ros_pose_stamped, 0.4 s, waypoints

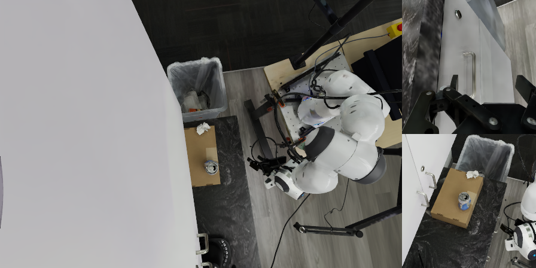R 362 134 135, 31 -66 -69, -82 18 -54, 88. Camera 647 -19 1367, -3 -8 -100, -94 35 0
pose: {position: {x: 0.3617, y: 0.1340, z: 0.1351}, orientation: {x: 0.508, y: -0.765, z: 0.392, w: 0.060}}
gripper: {position: 0.0876}

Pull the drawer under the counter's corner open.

pose: {position: {x: 0.3774, y: 0.1199, z: 0.0768}, orientation: {x: 0.473, y: -0.762, z: 0.430, w: 0.102}}
